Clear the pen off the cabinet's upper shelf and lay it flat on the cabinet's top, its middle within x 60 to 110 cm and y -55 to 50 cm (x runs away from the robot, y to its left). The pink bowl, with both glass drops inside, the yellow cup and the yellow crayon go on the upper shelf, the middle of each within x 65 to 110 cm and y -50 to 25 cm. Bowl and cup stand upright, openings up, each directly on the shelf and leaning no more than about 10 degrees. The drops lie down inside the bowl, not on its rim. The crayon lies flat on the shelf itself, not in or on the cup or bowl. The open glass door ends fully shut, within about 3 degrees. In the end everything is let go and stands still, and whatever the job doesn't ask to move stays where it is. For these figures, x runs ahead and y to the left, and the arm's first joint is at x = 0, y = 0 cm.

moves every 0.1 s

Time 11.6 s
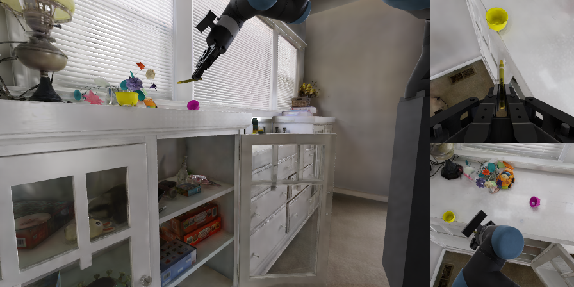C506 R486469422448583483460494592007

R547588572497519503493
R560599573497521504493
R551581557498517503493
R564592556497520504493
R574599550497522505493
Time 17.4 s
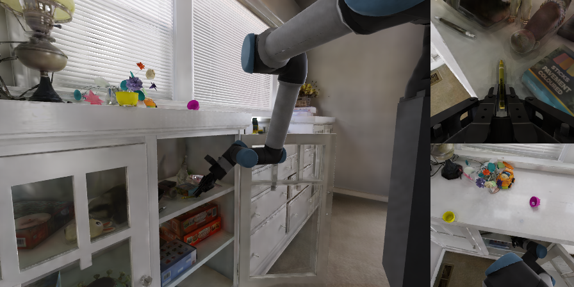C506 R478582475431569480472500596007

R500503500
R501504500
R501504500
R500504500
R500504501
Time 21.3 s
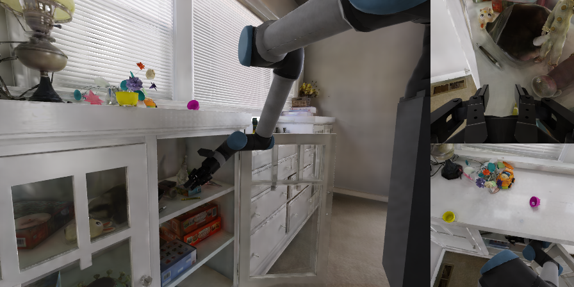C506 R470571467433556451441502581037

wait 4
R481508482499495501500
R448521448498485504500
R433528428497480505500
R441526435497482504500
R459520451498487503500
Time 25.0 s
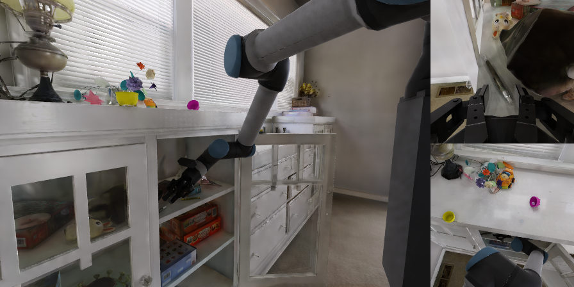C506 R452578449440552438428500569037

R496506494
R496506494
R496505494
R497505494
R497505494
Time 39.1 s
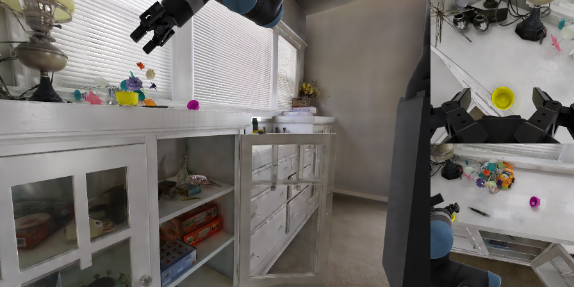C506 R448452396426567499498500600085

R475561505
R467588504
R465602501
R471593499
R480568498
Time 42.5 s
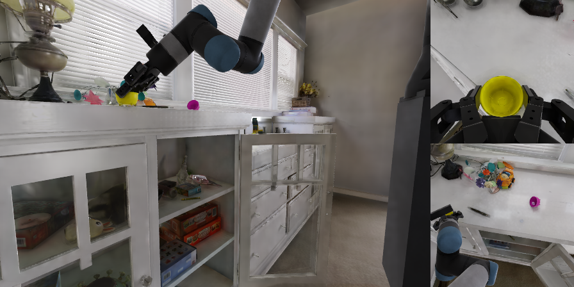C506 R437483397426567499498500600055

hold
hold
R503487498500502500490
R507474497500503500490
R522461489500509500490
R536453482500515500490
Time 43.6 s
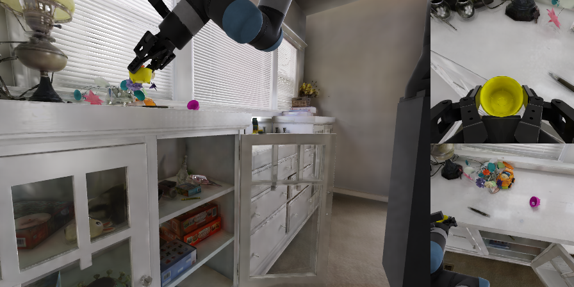C506 R450468391427567512517500599055

R506492495
R503495497
R502496498
R501497498
R500498498
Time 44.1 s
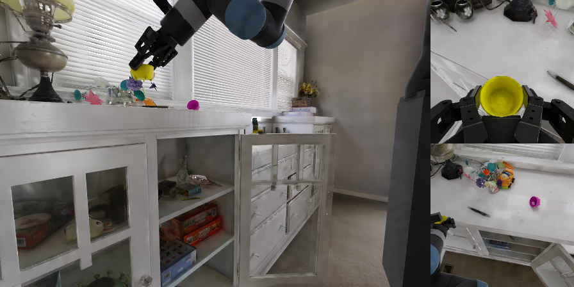C506 R451467390427567513518500598055

hold
hold
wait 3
R504510507
R515534523501501497490
R534568544501502493490
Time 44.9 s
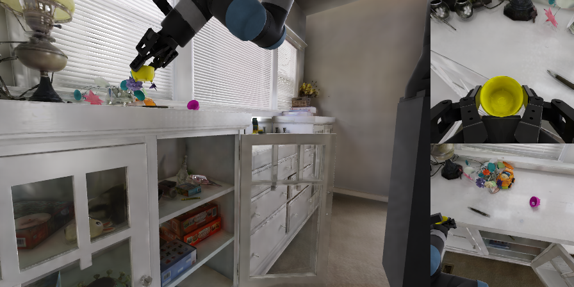C506 R452469392428568514518500598055

R559604562500503490490
R553592554500503491490
R573611557499504490490
R557583541499503492490
R575599540498504491490
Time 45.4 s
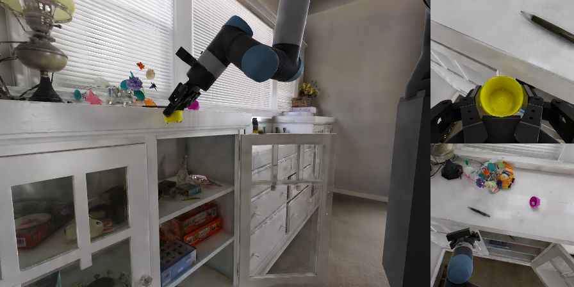C506 R469498408435574516521498598055

R589607535497504491490
R574587526497503493490
R580588518496503493490
R574578509496503494490
R563564504497502495490
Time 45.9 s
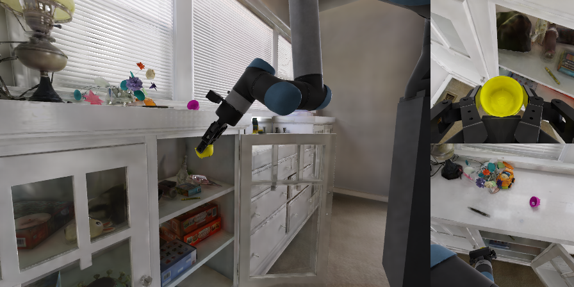C506 R492525416442580516524499597055

R545545501497502497490
R528527500
R515514499
R508507499
R504504499
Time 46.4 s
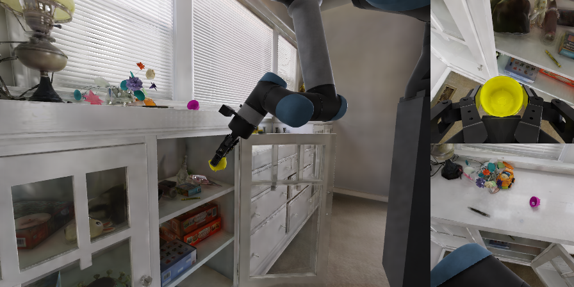C506 R500533416444581515526500597055

R503502500
R502502500
hold
hold
hold
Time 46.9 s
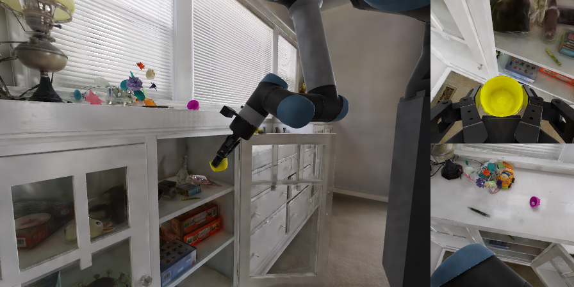C506 R501534416444581515526501597055

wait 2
R497502503
R492508511501501500490
R483519523502502501490
R473531537502504502490
R462544549503506503490
R452554559503508504490
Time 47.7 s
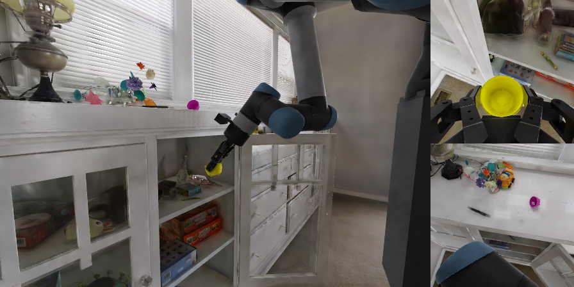C506 R495541424443580518529499596055

R443563565504509505490
R436568568504510506490
R431570566504510507490
R428570561504510508490
R428567554503510509490
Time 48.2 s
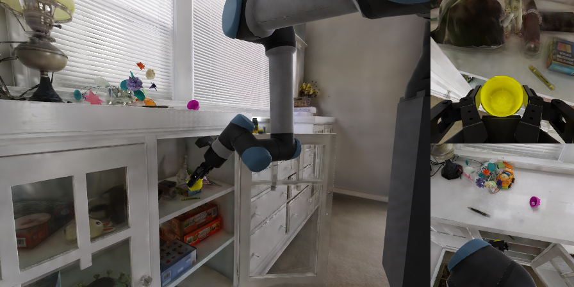C506 R477560444440575527539497592055

R431562546503510509490
R437556538502509509490
R445548529502508509490
R455538521501506508490
R466527513501504506490
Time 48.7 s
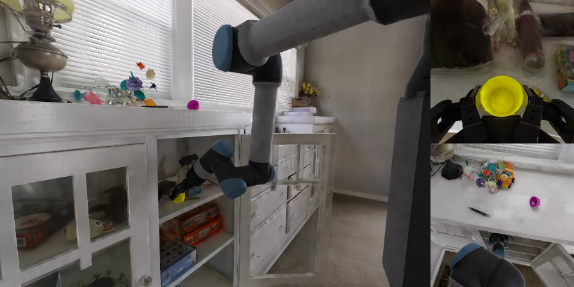C506 R460576455436569534546499589055

R478517507501503504490
R487510503
R493506501
R496503500
R497501500
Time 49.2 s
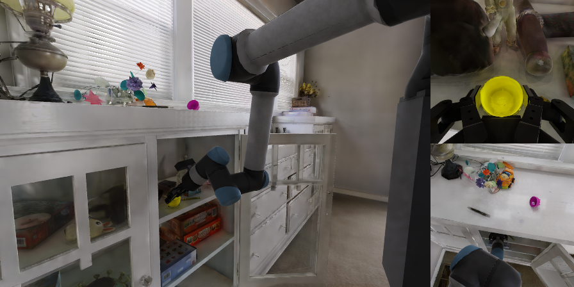C506 R455580457435567536549500587055

R498500500
hold
hold
hold
hold
R500500500500500499520
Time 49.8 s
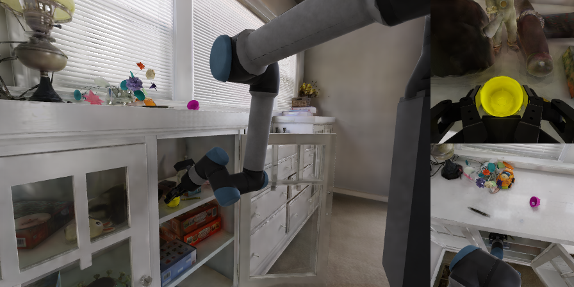C506 R455580457435567536549500587055

R500500500500500499520
R500500500500500500520
R500499500500500500520
R500498500500500500520
R500498500500500500505
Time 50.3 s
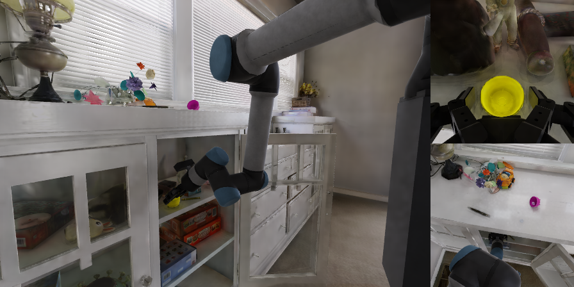C506 R455580457435567536549500587075

R509489495500498500500
R517481489
R531468480500494500500
R542458472500492500500
R550449466501485498500
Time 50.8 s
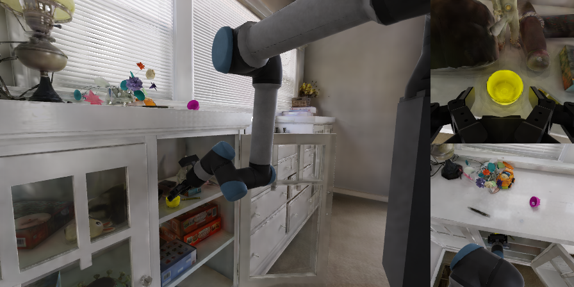C506 R461574452434568533545500589075

R555442463503480495500
R557438462505476492500
R544451471504480493500
R543450472505479492500
R543448473506478491510
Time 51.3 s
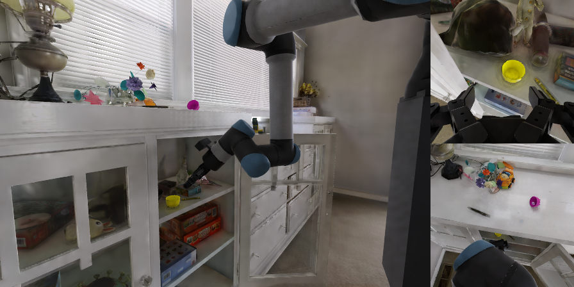C506 R476558442433571521524494597075

R547443473507476489510
R550435474509475487510
R551430475510474486510
R540445482508481489500
R538442486508481487500
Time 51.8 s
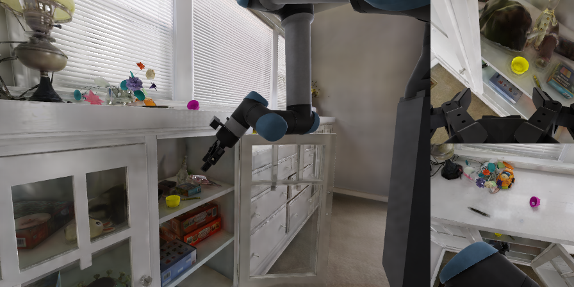C506 R489540434439578512498484599085

R537438490509482486500
R537430496510481483500
R536423501512481480500
R531419509512481479500
R526418516512481478500
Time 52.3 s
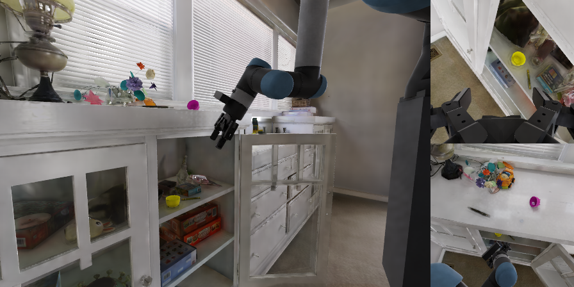C506 R500519434452587510476476594085

R518419524511480477500
R511421530511479477500
R503425536510478478500
R497427541510477479500
R490430546509476480500
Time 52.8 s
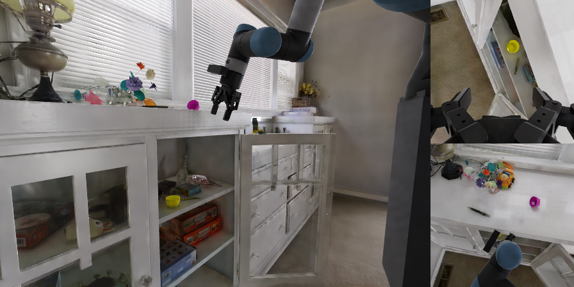C506 R503496443471595512450474583085

R485432550508475480500
R479434554508474481500
R475435558508474481500
R479450545506480486500
R475451547506481486500
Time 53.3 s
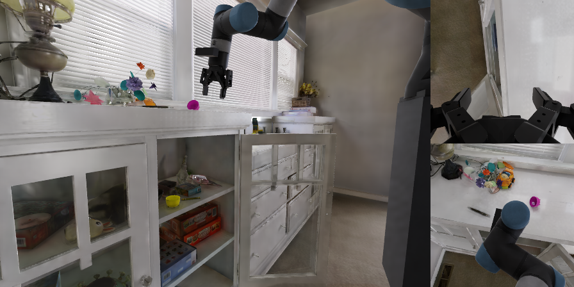C506 R497477458486598514427480565085

R472452550506481486500
R466450555506480486500
R462448560506480485500
R458446562506480485500
R467459547504485489500
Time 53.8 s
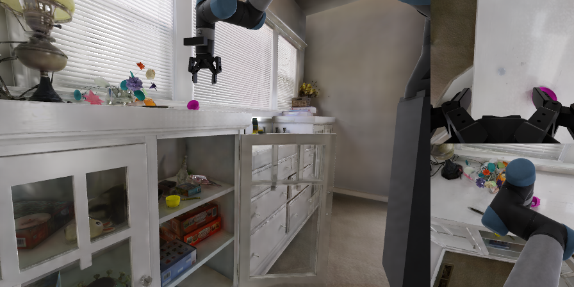C506 R487462475497598519413488548085

R465459547504485489500
R463459545504486490500
R458455548504486489500
R460456544504487490500
R463460538503489491500
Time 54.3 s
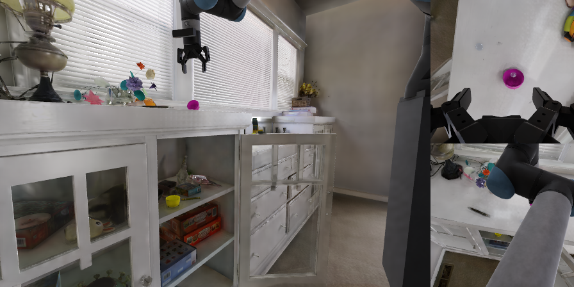C506 R476448489505597523406496534085

R473472526502492494500
R483483516501495496500
R490492509500497498500
R495498505
R497501503
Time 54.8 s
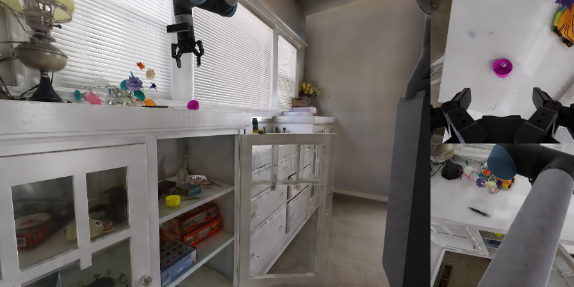C506 R471442494507597525404500529085

R498502502
R499503501
R500502500
R500502500
hold
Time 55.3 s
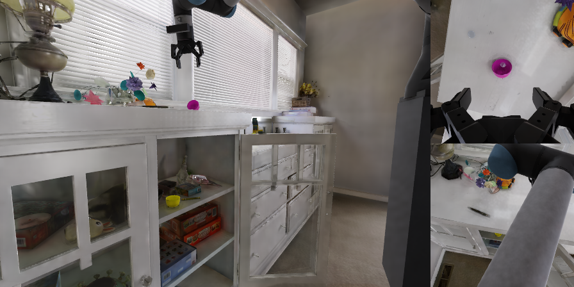C506 R470442494507597524404500528085

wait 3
R500526509
R503584525
R509640536
R509628533
R509599524
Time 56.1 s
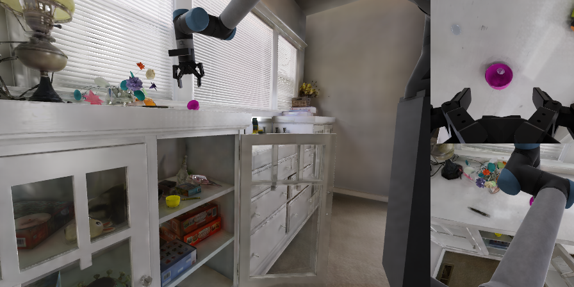C506 R471467501507597525404500528085

R511586517
R509557510
R507540507
R505524504
R504513503
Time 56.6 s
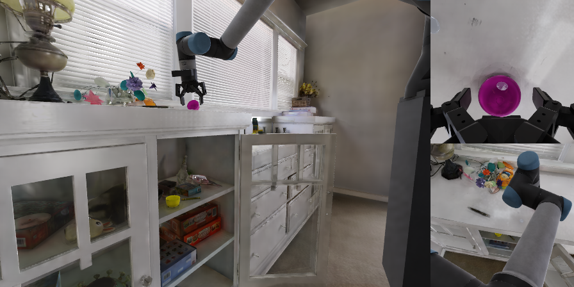C506 R472483504507597525404500528085

R503507502
R503504502
R502502501
hold
hold
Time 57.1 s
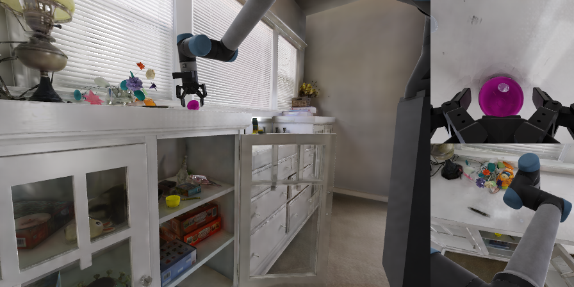C506 R473485504507597524404500528085

hold
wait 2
R500499500500500500460
R500499500500500500460
R500499500500500500460
hold
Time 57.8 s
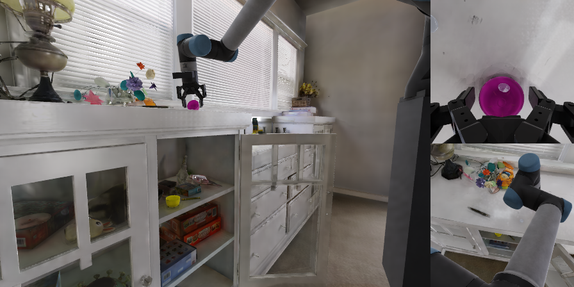C506 R473485504507597524404500528068

R500499500501500500460
R500499500501500500460
R500499500501500500460
R500499500500500500460
R499499500500500500460
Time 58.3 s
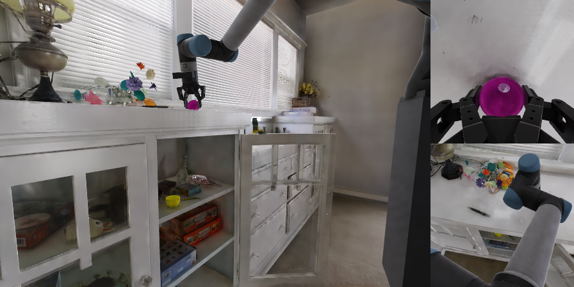C506 R473485504507597525404500528055

hold
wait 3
R502486497500502501490
R505472494499503502490
R516461483495510505490
R526454472492516508490
